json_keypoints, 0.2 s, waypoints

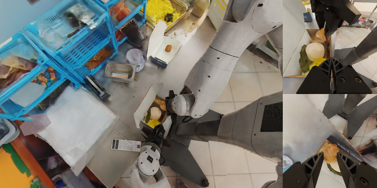R 323 14 75, 19 -9 -98, -46 87 -17, 30. L 306 117 61, -9 -70 -70, -99 12 0, 3. Camera 392 191 770, 11 -26 -96, -91 -41 1
{"right": {"points": [300.1, 24.1, 192.3, 334.4, -7.9, 79.1, 311.5, 35.3, 70.8]}, "left": {"points": [316.6, 201.7, 145.4, 294.7, 118.5, 61.0, 317.6, 115.7, 61.0]}}

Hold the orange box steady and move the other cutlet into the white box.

{"right": {"points": [297.4, 16.1, 249.8, 330.3, -15.5, 136.5, 311.0, 25.0, 128.8]}, "left": {"points": [316.8, 201.6, 145.5, 296.3, 118.2, 61.0, 316.1, 115.8, 61.0]}}
